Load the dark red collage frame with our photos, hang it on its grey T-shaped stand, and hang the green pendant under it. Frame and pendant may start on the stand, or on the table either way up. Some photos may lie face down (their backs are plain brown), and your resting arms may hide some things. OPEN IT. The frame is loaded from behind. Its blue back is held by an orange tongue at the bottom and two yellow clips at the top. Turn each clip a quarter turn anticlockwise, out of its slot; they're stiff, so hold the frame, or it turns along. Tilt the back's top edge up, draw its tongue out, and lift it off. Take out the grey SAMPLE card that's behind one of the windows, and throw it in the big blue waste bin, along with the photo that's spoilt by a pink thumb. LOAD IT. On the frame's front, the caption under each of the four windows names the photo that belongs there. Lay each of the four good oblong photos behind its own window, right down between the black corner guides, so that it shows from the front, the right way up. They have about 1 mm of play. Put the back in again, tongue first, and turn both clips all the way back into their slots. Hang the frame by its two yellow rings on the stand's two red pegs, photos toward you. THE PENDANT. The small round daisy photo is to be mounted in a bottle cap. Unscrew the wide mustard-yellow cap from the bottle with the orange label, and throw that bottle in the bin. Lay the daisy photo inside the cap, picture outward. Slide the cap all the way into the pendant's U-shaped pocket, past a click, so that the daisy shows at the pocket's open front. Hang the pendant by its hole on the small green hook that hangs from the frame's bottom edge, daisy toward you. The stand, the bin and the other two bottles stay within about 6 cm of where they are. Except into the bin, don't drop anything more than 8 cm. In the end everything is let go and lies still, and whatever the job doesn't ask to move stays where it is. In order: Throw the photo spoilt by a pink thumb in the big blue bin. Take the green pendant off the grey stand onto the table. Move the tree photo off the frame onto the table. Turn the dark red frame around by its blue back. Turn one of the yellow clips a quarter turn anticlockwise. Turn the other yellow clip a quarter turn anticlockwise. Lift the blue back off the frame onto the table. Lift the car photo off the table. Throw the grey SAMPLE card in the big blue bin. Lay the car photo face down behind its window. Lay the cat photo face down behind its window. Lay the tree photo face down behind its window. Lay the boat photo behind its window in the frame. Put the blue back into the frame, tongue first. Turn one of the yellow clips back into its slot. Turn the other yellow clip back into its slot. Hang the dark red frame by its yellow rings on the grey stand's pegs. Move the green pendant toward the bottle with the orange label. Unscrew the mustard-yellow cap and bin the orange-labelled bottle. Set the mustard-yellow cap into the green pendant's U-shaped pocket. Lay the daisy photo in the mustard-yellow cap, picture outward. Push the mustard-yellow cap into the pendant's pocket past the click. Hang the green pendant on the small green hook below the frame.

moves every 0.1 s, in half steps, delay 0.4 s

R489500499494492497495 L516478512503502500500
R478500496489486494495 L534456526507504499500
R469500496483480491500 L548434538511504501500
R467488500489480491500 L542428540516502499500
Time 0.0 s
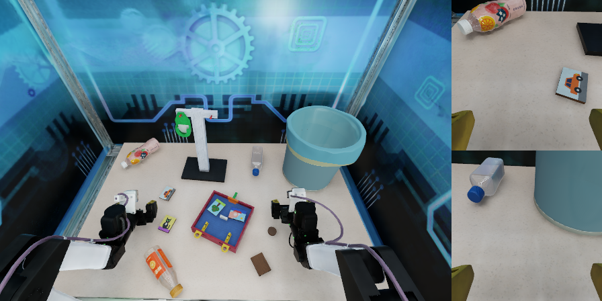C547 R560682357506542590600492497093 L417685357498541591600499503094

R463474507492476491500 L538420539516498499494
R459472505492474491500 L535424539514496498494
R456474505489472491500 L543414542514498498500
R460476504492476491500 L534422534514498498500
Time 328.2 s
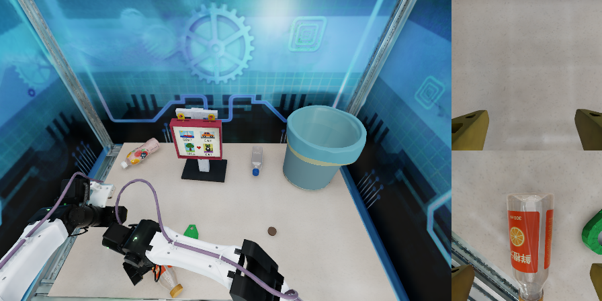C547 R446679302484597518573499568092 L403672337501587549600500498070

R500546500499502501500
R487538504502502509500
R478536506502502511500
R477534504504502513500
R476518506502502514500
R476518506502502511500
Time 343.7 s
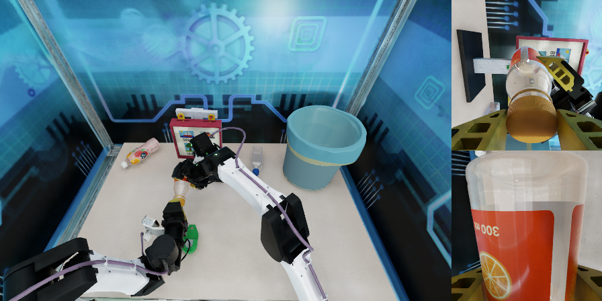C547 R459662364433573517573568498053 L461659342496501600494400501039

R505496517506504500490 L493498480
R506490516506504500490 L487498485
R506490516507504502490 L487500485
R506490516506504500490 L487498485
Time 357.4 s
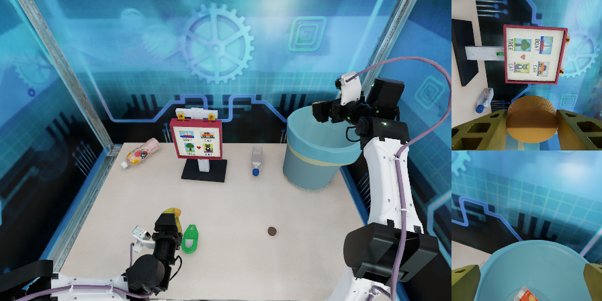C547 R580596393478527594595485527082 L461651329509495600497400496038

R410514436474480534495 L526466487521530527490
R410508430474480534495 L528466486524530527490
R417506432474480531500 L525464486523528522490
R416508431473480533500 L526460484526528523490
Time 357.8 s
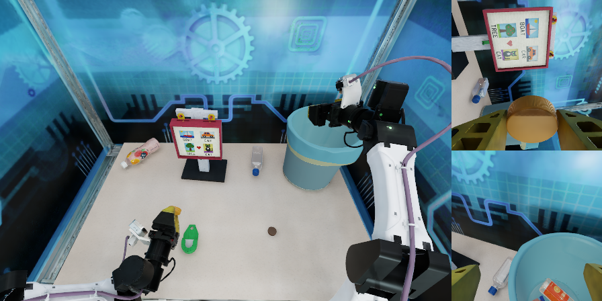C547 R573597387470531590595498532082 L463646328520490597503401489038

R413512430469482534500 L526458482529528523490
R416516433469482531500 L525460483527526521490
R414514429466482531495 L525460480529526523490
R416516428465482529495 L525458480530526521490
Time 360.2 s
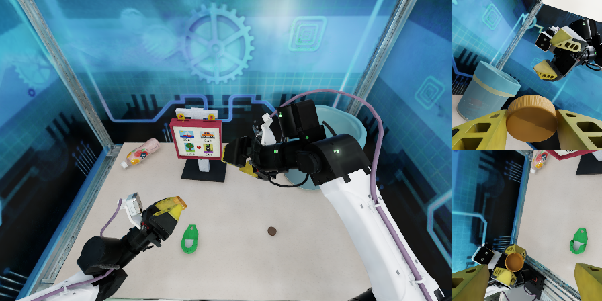C547 R502602333423555532562576519067 L473621320576462554529446421038

R463520474468502497500 L505452482531508499490
R467520476471502494500 L504458486524506497490
R465518473473500494500 L501460489520504495490
R467516476476500495500 L499458493519502494490
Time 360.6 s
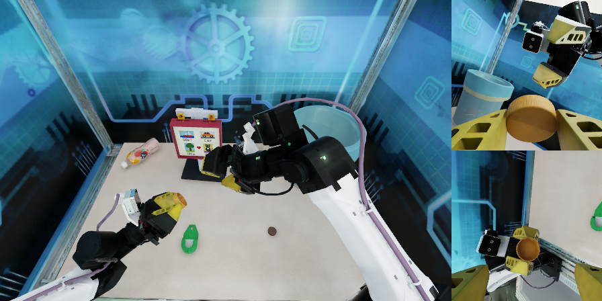C547 R492602323420557520559580509067 L474615318581460543527460412038

R475518482479500495500 L497458494517500492490
R478518485481500493500 L497464494515500492490
R479518486482500495500 L497478494512500495490
R479518486483500493500 L497488497506500497490
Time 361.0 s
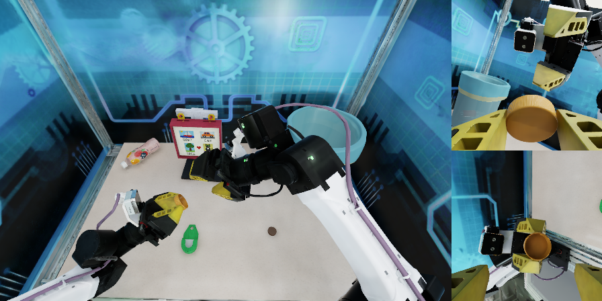C547 R487603319421559514560580501067 L475614316583460539525465410038

R481518488485500495500 L500496500
R481518488485498495500
R485516492488498495500
R488516495488498495500
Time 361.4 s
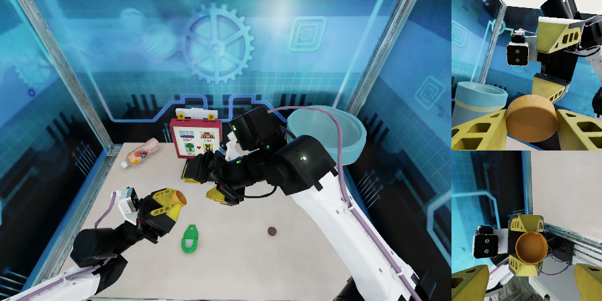C547 R484603317421560511560580496067 L475610316582455536524471407038

R492514497490498495500
R493514495490498495500
R493514495492498497500
R493514495492498497500
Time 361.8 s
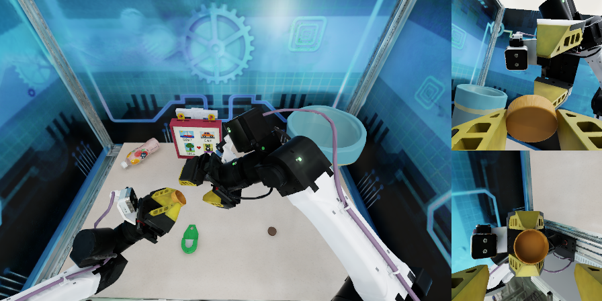C547 R482603315421561509560579493067 L475609315581454535524472407038

R493514495493498495500
R496510496494498497500
R497504497
hold
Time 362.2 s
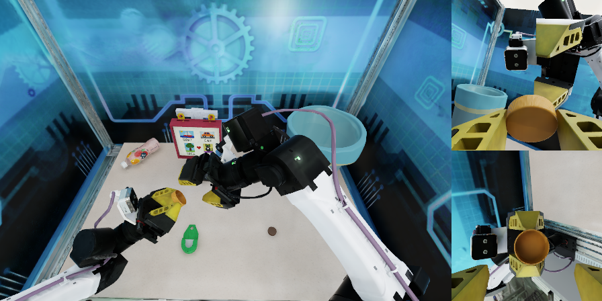C547 R482604315421561509561579492067 L475609315581454535524472407038

R500496497
R500496497
hold
hold
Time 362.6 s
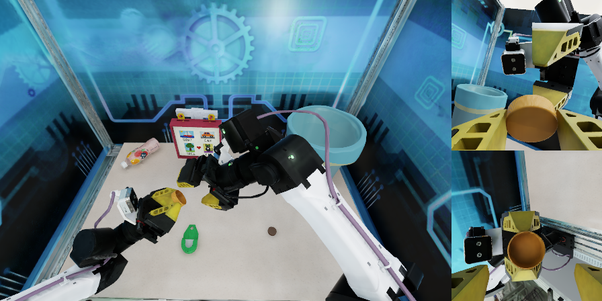C547 R481606315423563507562577490067 L475609315581454535524472407038

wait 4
R487504498
R478508496499496501500
R475510499
R474514507
R474518513
R474520516
R472526517
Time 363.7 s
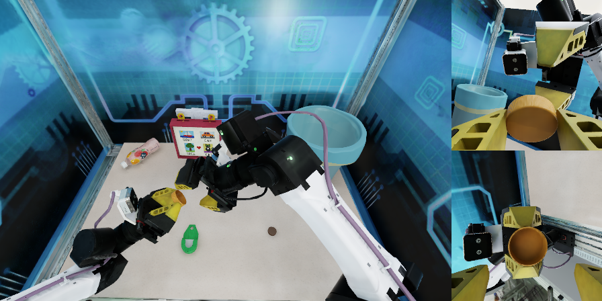C547 R480606313422563504562577491067 L475609315581454535524472407038

R472526520
R472526520
R476522521
R482520522
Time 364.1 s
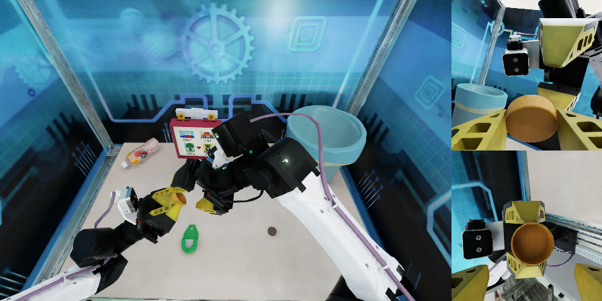C547 R478606312422563503562578491067 L475609316582454535524472407038

R486518523504504499500
R489520524503504497500
R490518522503504497500
R490518522503504497500
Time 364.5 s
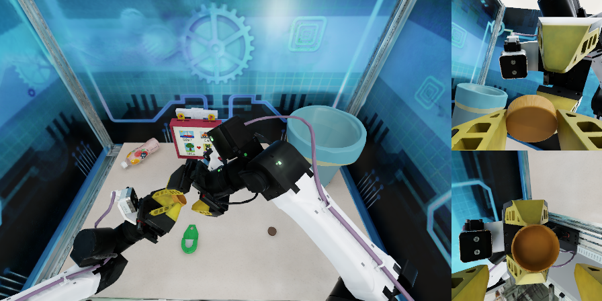C547 R475607312422562502562578491067 L475609316582454535524472407038

R491518519503504497500
R495512515
R498504510
hold
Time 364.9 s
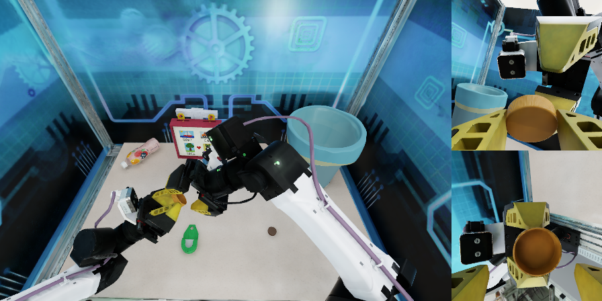C547 R475608313421562503561578491067 L475609316582454535524472407038

hold
hold
hold
R501500499500500500460
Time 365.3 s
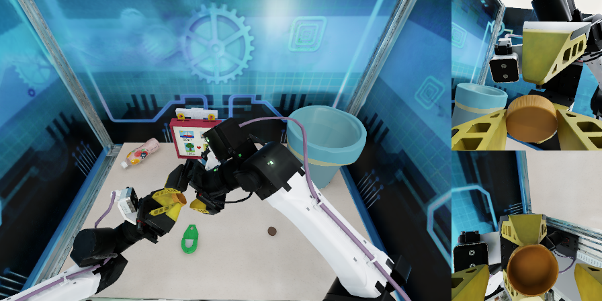C547 R474610315422563504562578491067 L475609316582454535524472407038

R501500499500500500460
R501500499500500500460
R500498497501500501462
R500498497500500500462
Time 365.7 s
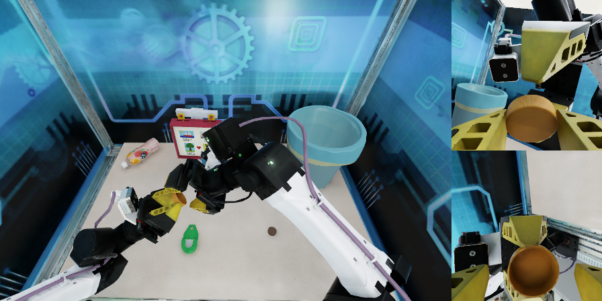C547 R474610315422563505562578491058 L475609316582454535524472407038

R500498497500500500462
hold
hold
hold
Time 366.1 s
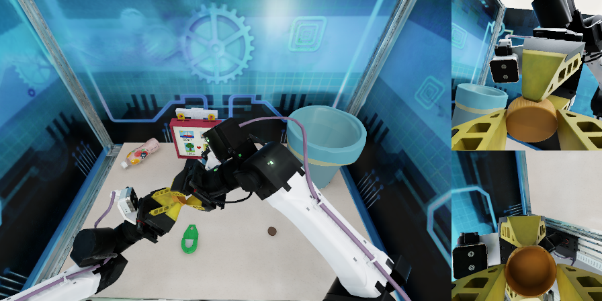C547 R474610315422563505562578491038 L475609316581454536524472407038

hold
L500500500500500500516
L500500500500500500516
L500500500500500500515
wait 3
R511490498 L482510492
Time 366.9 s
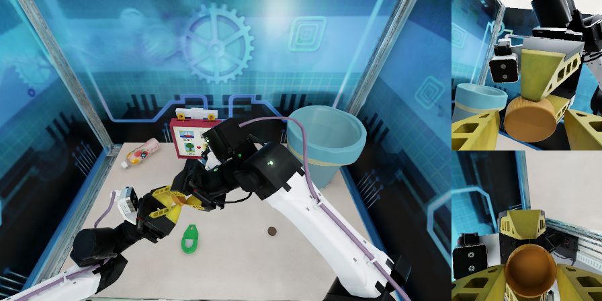C547 R474610315423563505562578491038 L475609316582454535524472407053

R520484498 L464520484
R515514505506500492490 L437526484500492503500
R510544508509502483490 L416524482501484507500
R505570514513502475490 L412518483501480507500
R502584520517504471490 L419526503497480511500
R495576524524504473490 L429546526489482515500
R493574528524504473490 L437556541482484516500
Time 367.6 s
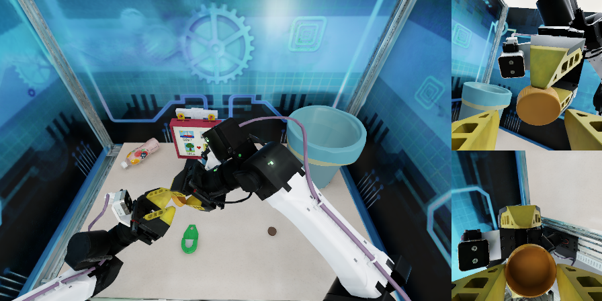C547 R474612315424565506564576491038 L467611315580455539530474408053

R493574534526504472490 L438556542482486516505
R491578538526504472490 L441550542484488518505
R490590539524504470490 L443546544485488516500
R490602539522504467490 L439538534491488517500
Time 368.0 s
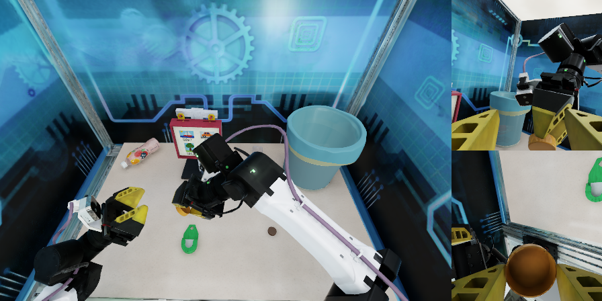C547 R474627316436576509576565492038 L452610318575456550546481413053

R488602540522506467490 L434526522496488517500
R488596540522506467490 L431512511503486519500
R491596541522506467490 L433506506507488520500
R491596541523506466490 L436506504510488523500
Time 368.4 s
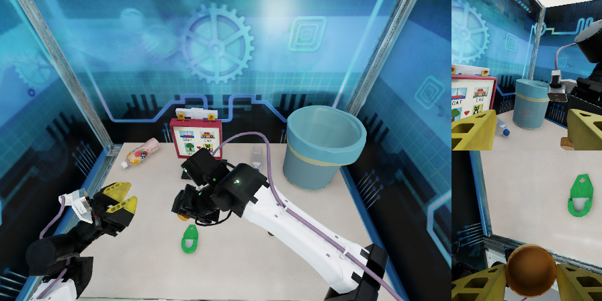C547 R473636318445582517582557496038 L442616326572466561557479421058

R495598539523504466490 L436510507509488525500
R495598539522504464490 L463506501509494519500
R497600538522506464490 L489498494509500513500
R497596538522506464490 L506488486514504512500
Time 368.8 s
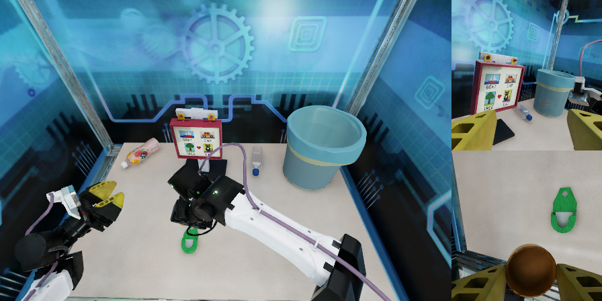C547 R470652322459588525591542498038 L427621331566475571569482430058

R500600535520506463490 L506488489514502509500
R500600535520506463490 L506488492511502506500
R504596534520506463490 L503490494510500505500
R507566529517504471490 L502492496506500503500
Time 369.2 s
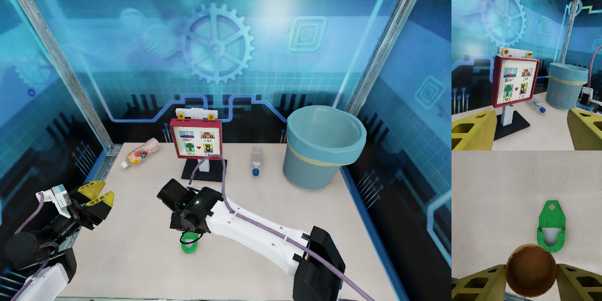C547 R468664325471590532595530499038 L421624333564479574572483432058

R509554525515504475490 L500494497
R509546525514504479490
R506550524514504479490
R506552519511504479490
